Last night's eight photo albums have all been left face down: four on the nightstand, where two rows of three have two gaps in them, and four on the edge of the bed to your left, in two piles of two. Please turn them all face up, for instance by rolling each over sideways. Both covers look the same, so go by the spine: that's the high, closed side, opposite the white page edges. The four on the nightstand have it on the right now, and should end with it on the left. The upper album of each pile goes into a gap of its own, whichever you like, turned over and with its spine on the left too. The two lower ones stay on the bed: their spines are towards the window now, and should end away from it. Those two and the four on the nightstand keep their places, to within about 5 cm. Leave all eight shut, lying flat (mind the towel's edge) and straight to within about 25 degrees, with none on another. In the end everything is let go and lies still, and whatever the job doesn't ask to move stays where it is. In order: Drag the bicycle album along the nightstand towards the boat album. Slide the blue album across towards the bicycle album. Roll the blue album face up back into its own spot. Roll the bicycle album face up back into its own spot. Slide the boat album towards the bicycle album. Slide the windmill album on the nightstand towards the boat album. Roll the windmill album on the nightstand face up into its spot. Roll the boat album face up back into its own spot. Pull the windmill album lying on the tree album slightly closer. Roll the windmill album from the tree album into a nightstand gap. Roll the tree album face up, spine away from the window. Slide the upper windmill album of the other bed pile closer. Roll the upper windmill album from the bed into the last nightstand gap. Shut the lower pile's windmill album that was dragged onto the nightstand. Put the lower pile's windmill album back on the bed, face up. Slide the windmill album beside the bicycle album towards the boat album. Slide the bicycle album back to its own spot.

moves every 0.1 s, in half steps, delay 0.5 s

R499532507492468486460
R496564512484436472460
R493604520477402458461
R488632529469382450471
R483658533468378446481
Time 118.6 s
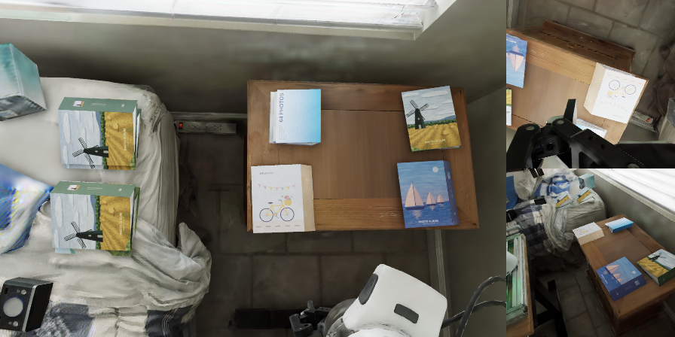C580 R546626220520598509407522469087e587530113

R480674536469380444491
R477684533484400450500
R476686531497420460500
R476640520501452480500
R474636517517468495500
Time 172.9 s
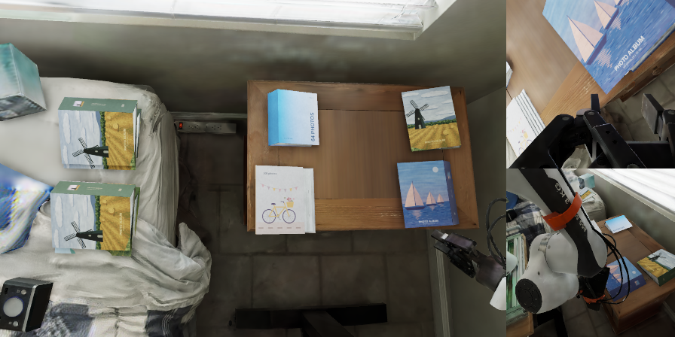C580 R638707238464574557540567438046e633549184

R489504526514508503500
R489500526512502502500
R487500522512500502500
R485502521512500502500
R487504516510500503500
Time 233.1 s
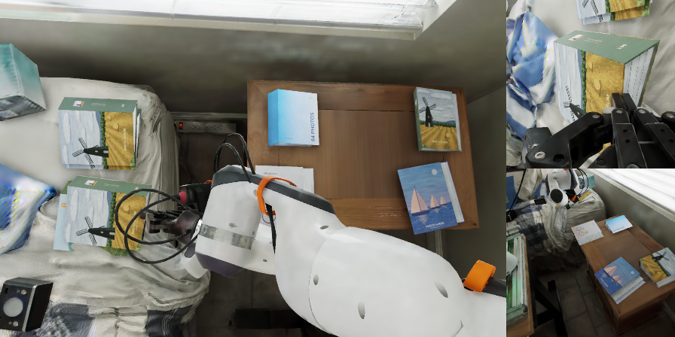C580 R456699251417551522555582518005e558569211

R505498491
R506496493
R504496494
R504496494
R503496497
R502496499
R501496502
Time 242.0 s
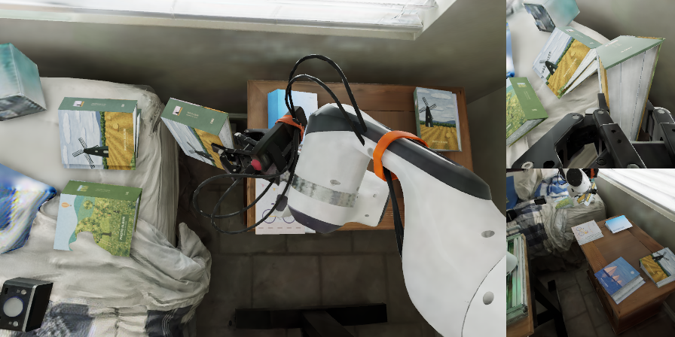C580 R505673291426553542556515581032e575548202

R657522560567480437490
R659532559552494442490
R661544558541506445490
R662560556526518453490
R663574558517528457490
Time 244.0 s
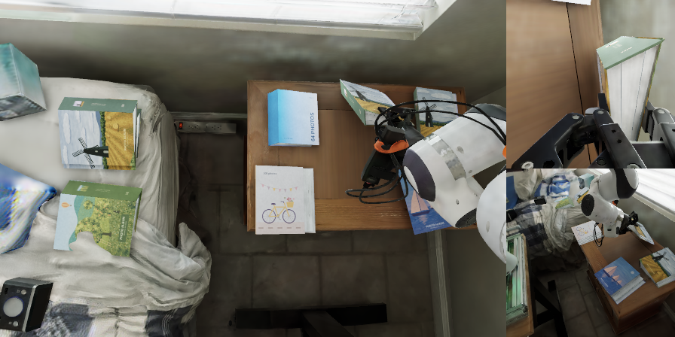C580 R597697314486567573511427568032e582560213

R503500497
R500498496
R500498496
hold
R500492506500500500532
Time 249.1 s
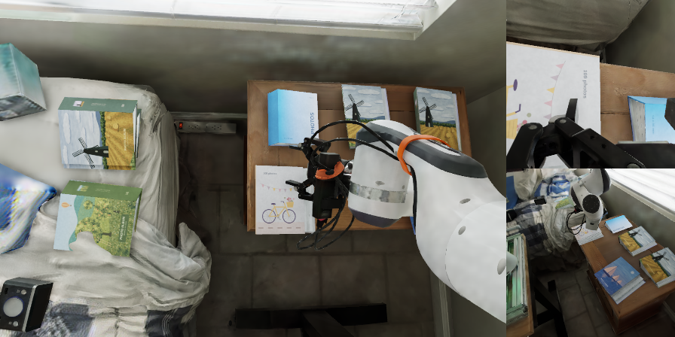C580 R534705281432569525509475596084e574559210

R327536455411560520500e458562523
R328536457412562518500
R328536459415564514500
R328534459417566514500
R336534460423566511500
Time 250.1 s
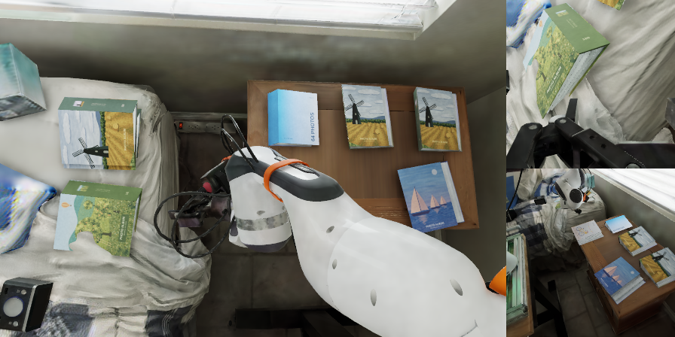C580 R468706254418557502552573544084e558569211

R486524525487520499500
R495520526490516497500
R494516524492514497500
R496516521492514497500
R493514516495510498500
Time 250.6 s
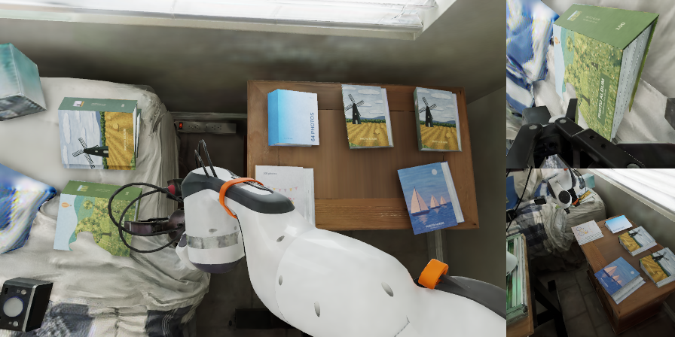C580 R449707245415553504553584509084e551576211

R495510509496506500500
R497508503
hold
hold
R502496499
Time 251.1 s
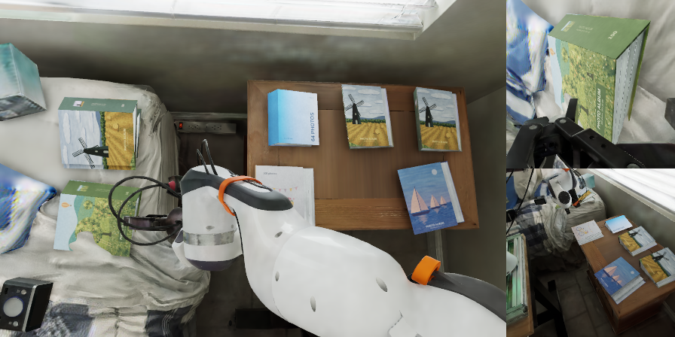C580 R449709248416554507555584503084e550578212

R502494499
R501496497
R501496497
R501496497
R501496497
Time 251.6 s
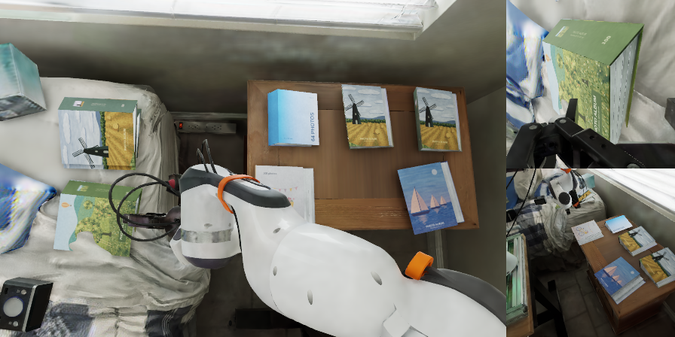C580 R448710249416554508555584501084e550580212

R501496497
R501496497
R502498499
R502498499
R502498499
R502498499
R502498499
R502498499
R487502501
R473506502
R458512504
R446520504
R438518506
R436518506
R453520506
R469520508
R482522509
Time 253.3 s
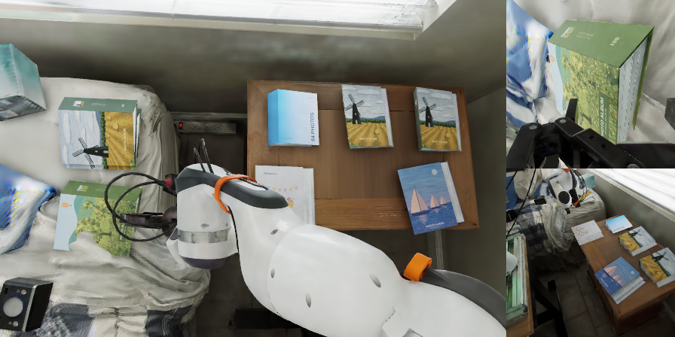C580 R445709249416554508555584503084e549580212

R488522509
R490520508
R490520506
R491518504
R492514501
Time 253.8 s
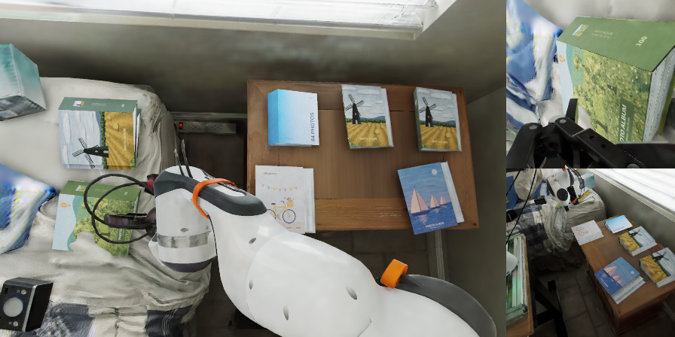C580 R439709249417555508555583504084e545582210

R496508500
hold
hold
R500494500
R502494499
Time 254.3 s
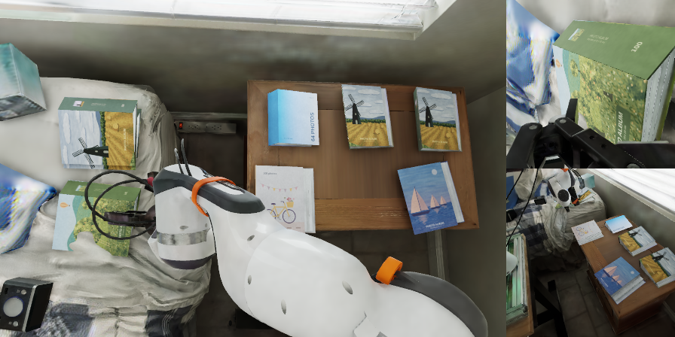C580 R438711250416554508555584502084e545584211

R501496497
R503496497
R503496497
R504496499
R504496499
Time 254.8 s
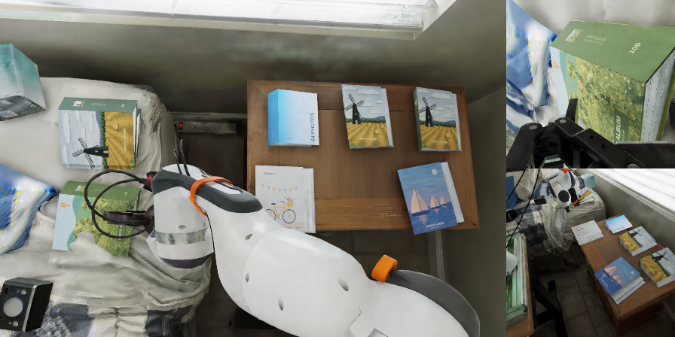C580 R437711250416554508555584502084e544586211

R504496499
R504496499
R504496499
R504496499
R503496497
R503498497
R503498497
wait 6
R501500504502502499460
R501498504502502499460
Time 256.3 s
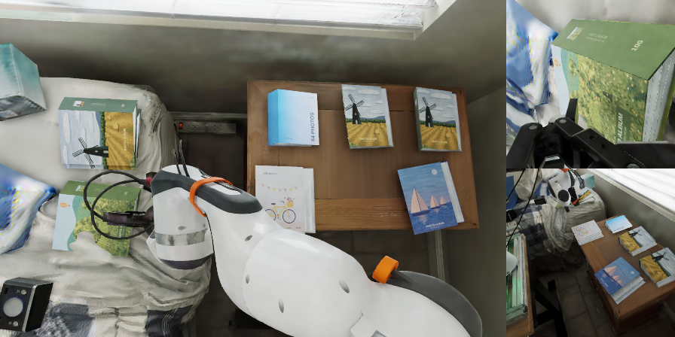C580 R437711249416555507555584502084e544585211

R505484502502502499460
R508470503503502501460
R501442504503500501460
R496418506503500501460
R477394507501500502460
R460380503498500501460
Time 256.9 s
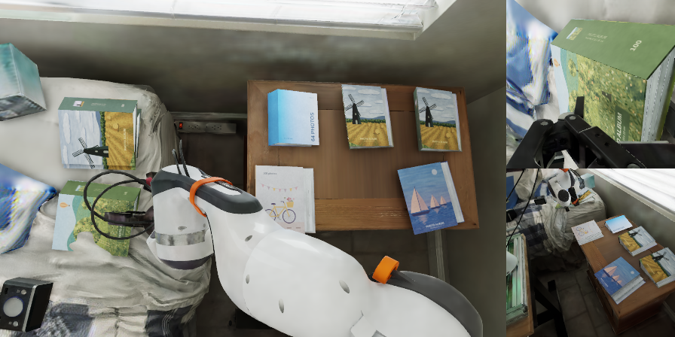C580 R438711250417555508555583502063e545584210

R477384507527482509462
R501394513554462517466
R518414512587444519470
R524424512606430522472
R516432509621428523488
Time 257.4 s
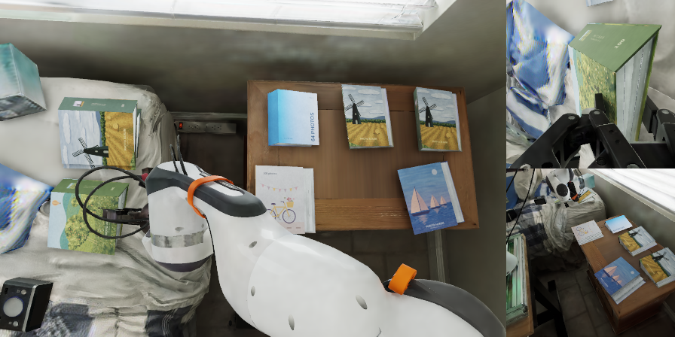C580 R435698252416554509555584502034e546577209

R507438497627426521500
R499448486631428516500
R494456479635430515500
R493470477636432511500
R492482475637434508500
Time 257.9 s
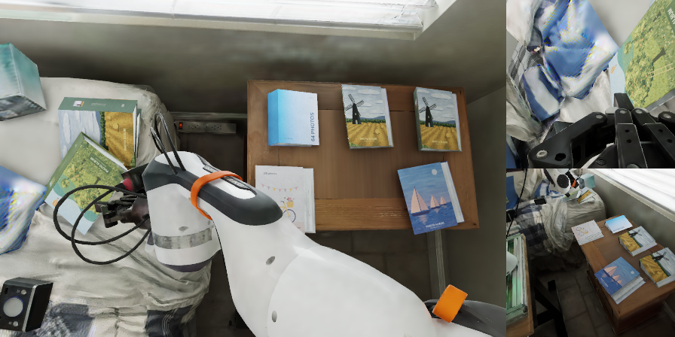C580 R436682255410543506539572557000e549567206

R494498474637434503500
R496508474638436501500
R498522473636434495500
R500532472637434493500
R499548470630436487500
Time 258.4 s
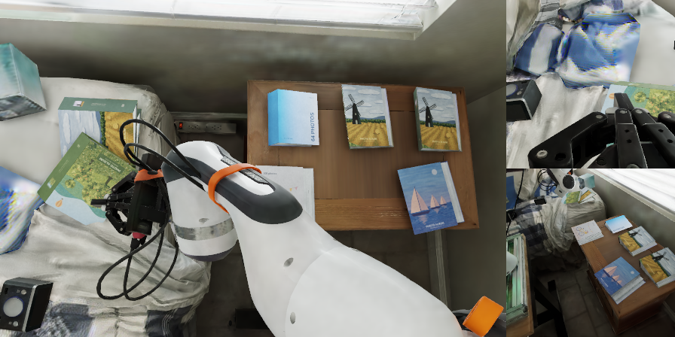C580 R437676255406535500501503600000e550564204

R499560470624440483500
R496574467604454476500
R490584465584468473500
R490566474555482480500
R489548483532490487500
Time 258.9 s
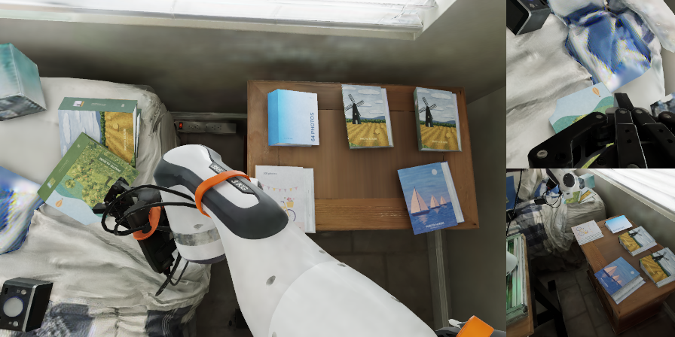C580 R438680252409541496466429561000e546563201

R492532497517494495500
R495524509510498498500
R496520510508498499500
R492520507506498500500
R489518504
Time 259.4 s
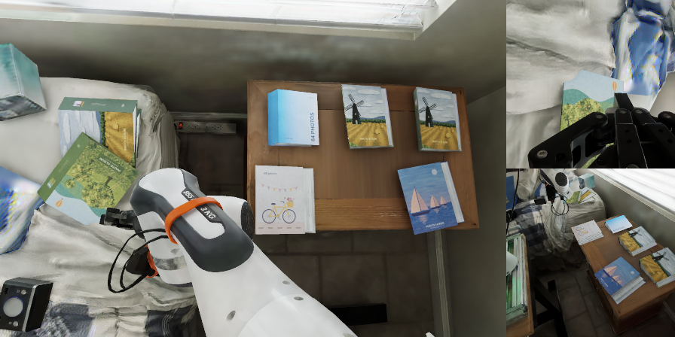C580 R438689246416554501446417515000e541564196

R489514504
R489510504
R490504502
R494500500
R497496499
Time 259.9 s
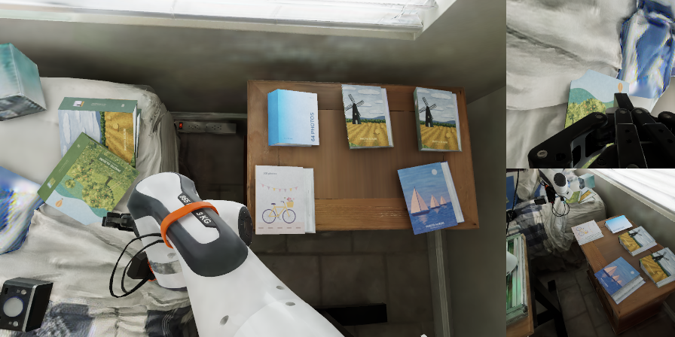C580 R438691247417555502445417511000e539564196

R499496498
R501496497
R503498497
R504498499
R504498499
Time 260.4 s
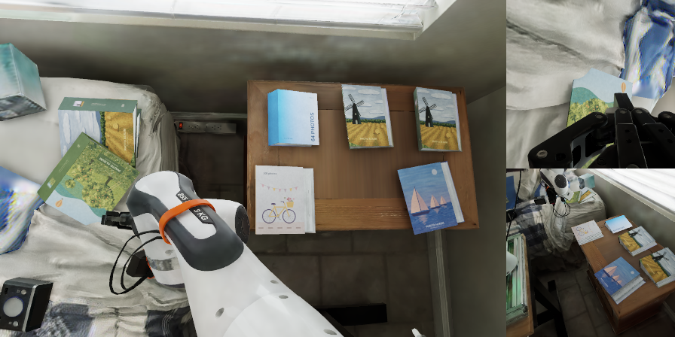C580 R437692248416555502446417510000e538566197

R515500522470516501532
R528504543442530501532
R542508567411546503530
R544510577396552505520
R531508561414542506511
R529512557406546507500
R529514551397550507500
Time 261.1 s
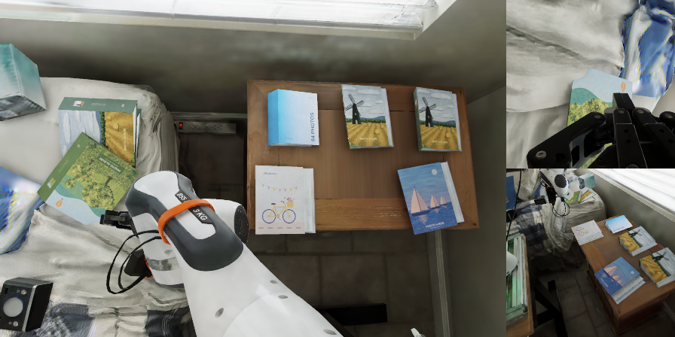C580 R438692249417555502446418521012e540567198

R519510536414538506500
R527512545406542507500
R535512551397546507500
R529512540416536505500
R532518537405538505500
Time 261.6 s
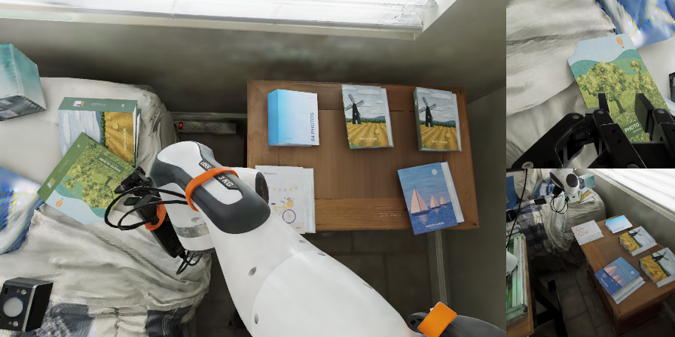C580 R447694263416555500465446576032e545570204

R532524530392544504500
R525532520374550503500
R521538515368554503500
R513542506370552502500
R506544500375550500500
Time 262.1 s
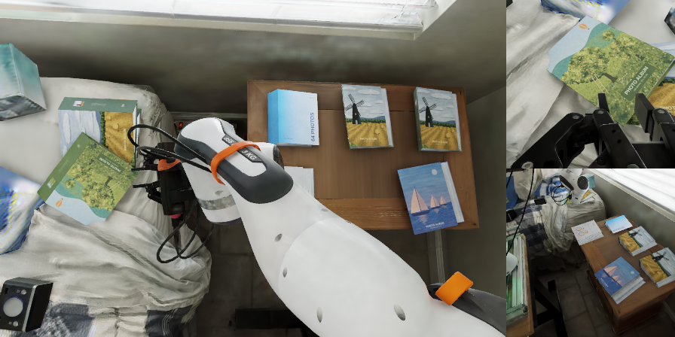C580 R453695273414551497493493600032e550575210

R500540496390542501500
R496534495406536501500e509548518
R493522494436522502500
R495510493460510503500
R497502493477500503500
